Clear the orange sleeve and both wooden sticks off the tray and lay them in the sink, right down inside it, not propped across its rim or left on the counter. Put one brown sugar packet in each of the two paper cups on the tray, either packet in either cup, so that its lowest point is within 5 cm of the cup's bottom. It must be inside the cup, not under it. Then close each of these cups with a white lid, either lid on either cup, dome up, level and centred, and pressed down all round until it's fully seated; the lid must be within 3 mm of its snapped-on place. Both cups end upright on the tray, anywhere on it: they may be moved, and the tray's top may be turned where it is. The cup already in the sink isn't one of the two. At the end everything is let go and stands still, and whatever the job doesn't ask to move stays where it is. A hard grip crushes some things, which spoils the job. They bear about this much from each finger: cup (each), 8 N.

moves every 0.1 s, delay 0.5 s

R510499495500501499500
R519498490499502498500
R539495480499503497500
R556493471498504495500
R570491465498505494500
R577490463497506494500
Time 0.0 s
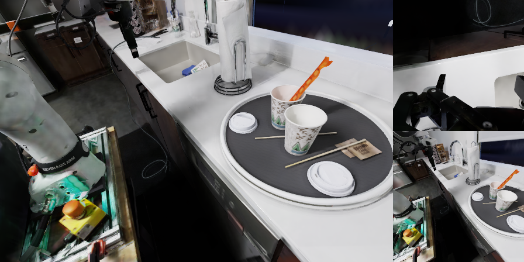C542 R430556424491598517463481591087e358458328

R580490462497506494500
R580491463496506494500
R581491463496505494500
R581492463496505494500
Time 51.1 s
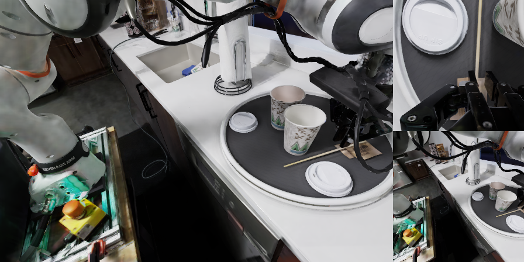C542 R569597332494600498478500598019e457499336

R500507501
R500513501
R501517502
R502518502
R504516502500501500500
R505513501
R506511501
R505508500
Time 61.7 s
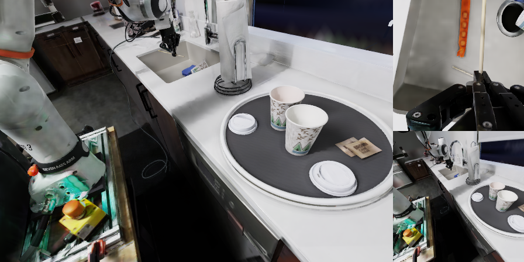C542 R450595512502598520571484569004e418483394

R515586521502502496495
R514575519502502496495
R513557519502501496495
R512542519503501495495
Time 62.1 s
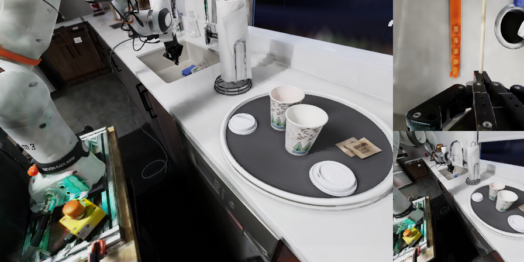C542 R449616521502598518574487566004e420500406

R511531518503501495495
R510525515502500495495
R509518513502500496495
R509513512502500496495
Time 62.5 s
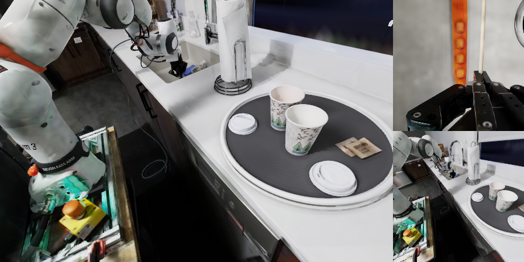C542 R450639522501598518575487565004e421516412

R509510511501500496514
R509509511501500496514
R508508510501500496514
R507509508501500496505
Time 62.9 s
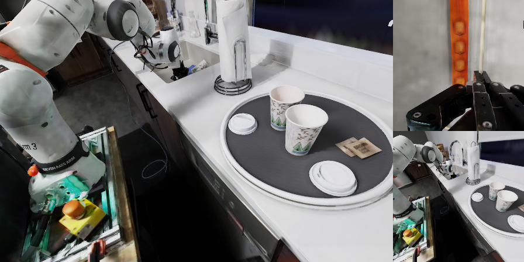C542 R451646524502598519575486564004e421523414

R506508507501500497500
R506504507
R506499507
R505496506
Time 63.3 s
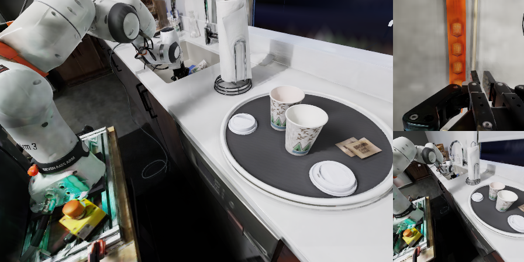C542 R452647524502598520576485564018e420525414

R503496503
R500497500
R499499498
R498500498
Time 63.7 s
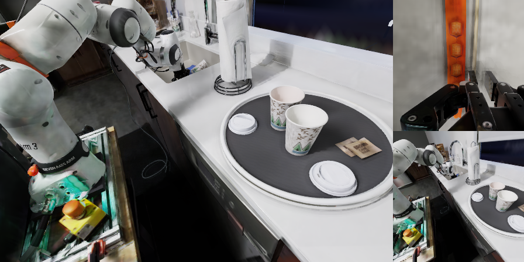C542 R452650526505598520575484565018e419528415

R498500498
R498500498
R498500498
R499500497
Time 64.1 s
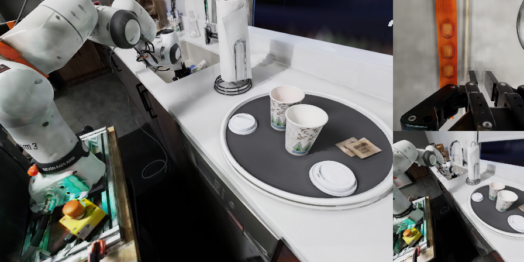C542 R453648527505598521575482564018e419529415

R499500497
R499500498
R499499498
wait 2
R500498499
R500498499
R500498499
R500498499
R500498499
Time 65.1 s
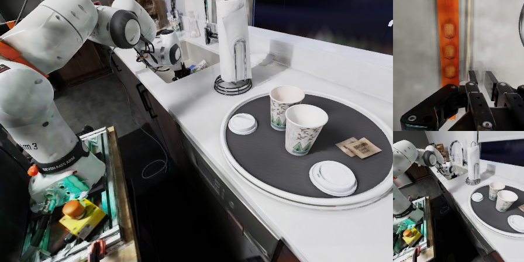C542 R453649527505598521575483564018e419529415

hold
hold
hold
hold
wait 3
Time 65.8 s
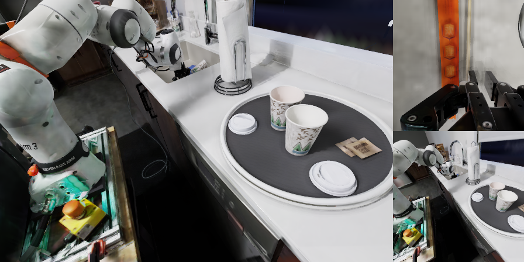C542 R453648527505598521575483564018e419528415

R499488500
R499476500
R498452499
R497433497
R495416494
R492407489
R490408479497499502500
R489412470496498502500
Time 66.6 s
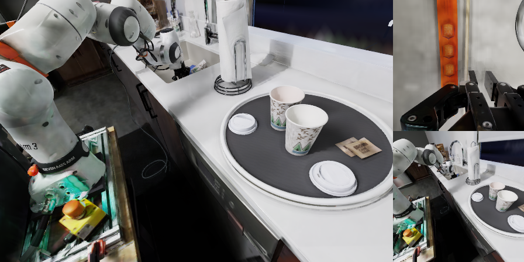C542 R453644527506598521575482564018e419523414

R491426455496495503540
R494438443496493503540
R498453427496490503540
R501464416496488502535
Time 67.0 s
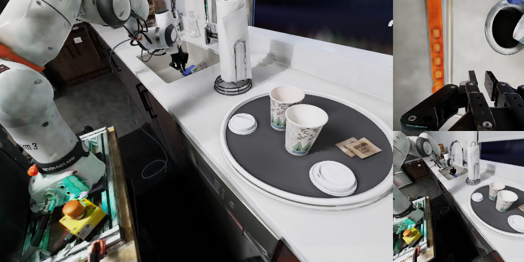C542 R455619528508597523575479563018e418507410

R502474409496486502526
R502478407498485501518
R502481409499485501509
R502481410500485501500
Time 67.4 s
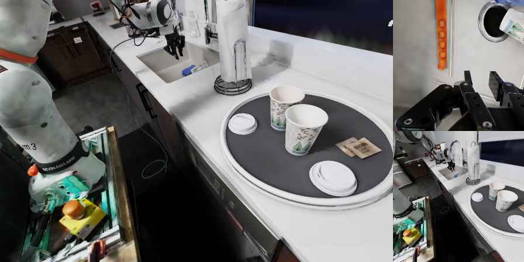C542 R456598517507598521573481566038e416488400

R504479413500485500500
R506477416500485499500
R510475419501485499500
R512474422501484499500
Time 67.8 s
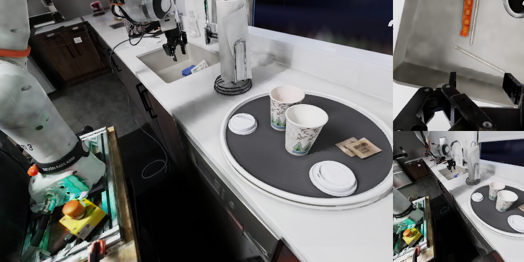C542 R460592489504599516565485575064e415472384

R517472424501484498500
R520471426501484498500
R524470427500484499500
R527468429500484499500
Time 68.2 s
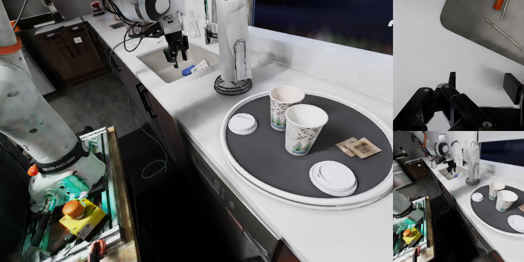C542 R464589461501599513555488583064e409462369

R533467433500484500500
R537466436500484500500
R543468440500484500500
R548470443501483500500
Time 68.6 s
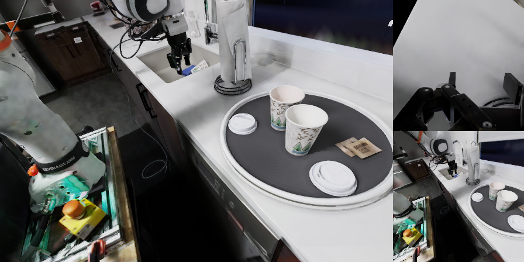C542 R471584435501599512544489589064e400456358

R555473446500483499500
R562475448500483499500
R569478450499483499500
R575482451498482500500
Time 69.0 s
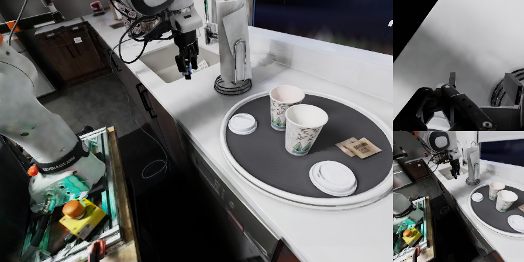C542 R481578411500600509533491594064e394454351

R581487453497482500500
R585492455497482500500
R589496456497482500500
R591498456497482501500
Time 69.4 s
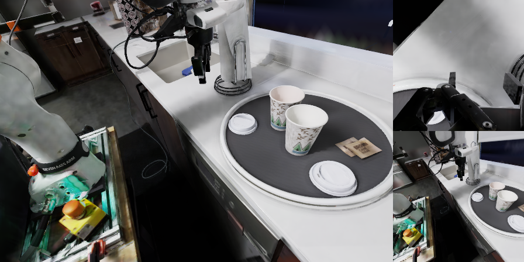C542 R494573391500600510522490597064e396454347

R592498455496482501500
R594499454496483500500
R594499454496483500500
R594500454496482500500
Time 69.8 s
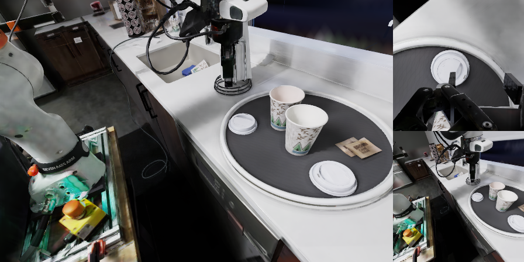C542 R513570374500600508509492599064e406456347

R594500453496482501500
R595501453496482500500
R593505454497483500500
R590510456497483500500
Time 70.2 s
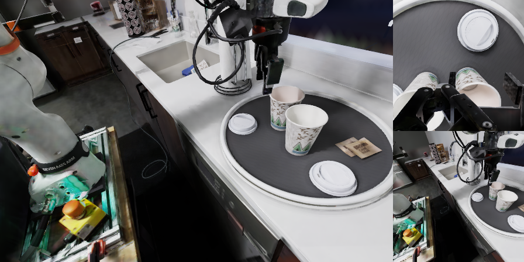C542 R534569359500600506497494600064e421463347

R580522463497485500500
R571533471497486500500
R557550483498489500500
R546561491499490500500
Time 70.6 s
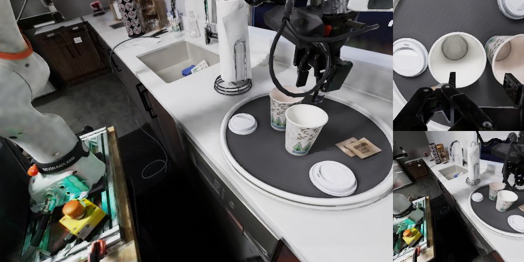C542 R555568343500600503484497599064e438474345

R534562499499492500500
R525557503500493500500
R520542506500494499500
R519529506500495497500
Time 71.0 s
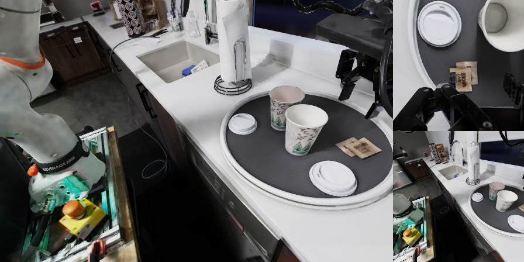C542 R572575331499600501476499597064e453491341

R518515506501495497500
R516507506501495497500
R514503506501495497500
R513502507501495497500
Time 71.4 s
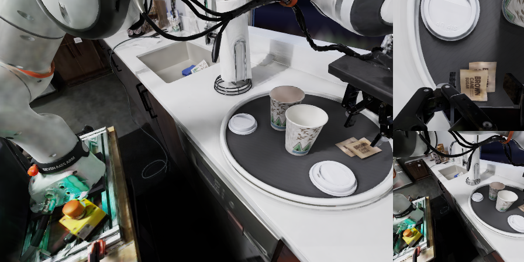C542 R576593329496600499473500596064e460505340

R512503507501495498500
R512504507501495498500
R511503505501496498500
R509501503500497498500
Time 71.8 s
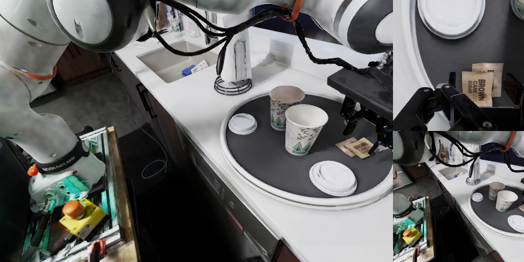C542 R578596329497600499473500596064e461509340

R507497500
R505495500
R503494500
R501496500
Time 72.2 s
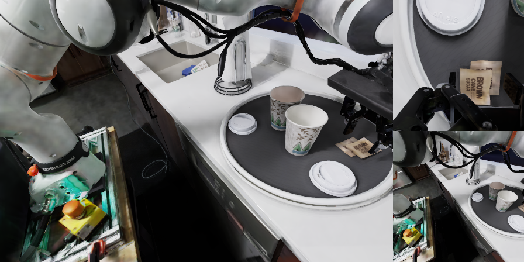C542 R579597331498600500470499595064e462510340

hold
R497501500
R497502500
R497501500
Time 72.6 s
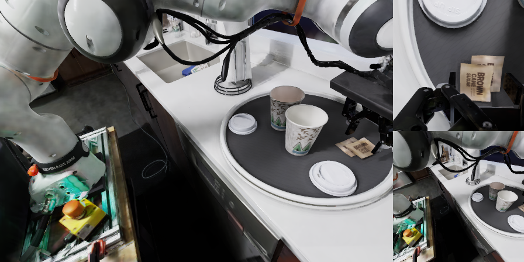C542 R581597331500600500468500595064e462512339

R497501500
R497500500
R497500500
R497500500
R497500500
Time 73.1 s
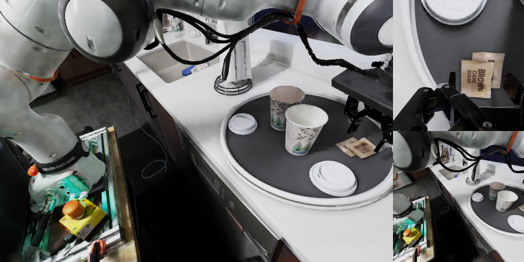C542 R581597331500600500468500595064e462513339

R498499500
R498499500
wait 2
R499506501
R499511501
R500511501
R502513501
R504513502
R506514502
R507514502
R508512501
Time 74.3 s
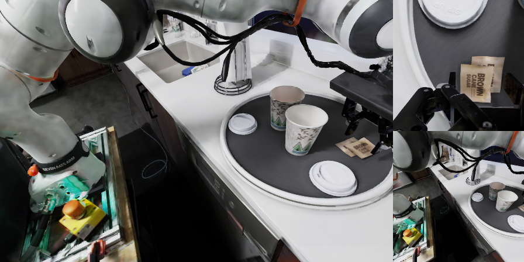C542 R580598331498600500469499595064e462513339

R509511501
R509511501
R509510502500500497500
R509508502500500497500
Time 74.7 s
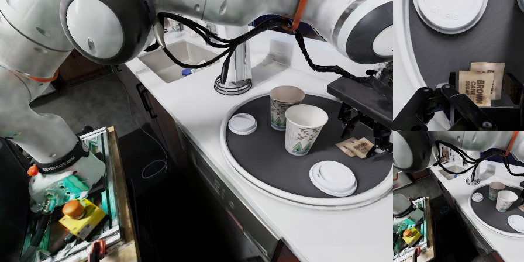C542 R579601331497600500469499595064e462513339

R509506501500500497500
R509505501500500497500
R510504501500500497500
R508504501
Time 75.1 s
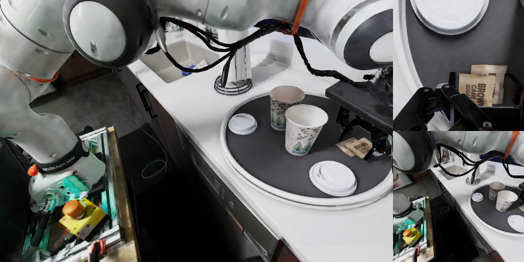C542 R579603331497600500469499595064e463514339

R506503501
R505501500
R504500500
R503499500
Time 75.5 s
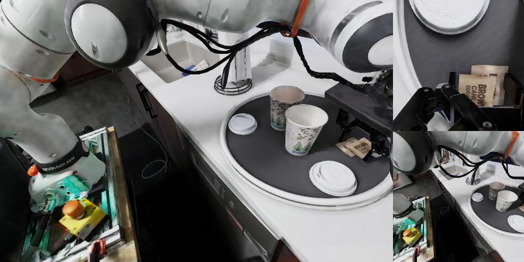C542 R579604331497600500468499595064e463515339

hold
hold
R498500500
R497499500
